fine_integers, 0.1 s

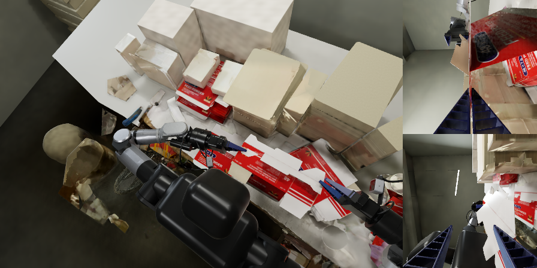R 313 -268 356, 22 97 -1, 0 -1 -100, 69. L 281 23 294, 19 -98 1, 0 -1 -100, 5. Camera 117 -117 1176, 14 35 -92, 54 -81 -23
31301,-26755,35646,-15693,1789,-1760,6854,28145,2343,29437,-2043,21115,-21231,500

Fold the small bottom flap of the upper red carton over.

29910,-26696,35351,-15657,1748,-1781,6887,28166,2336,29419,-2056,21120,-21221,0
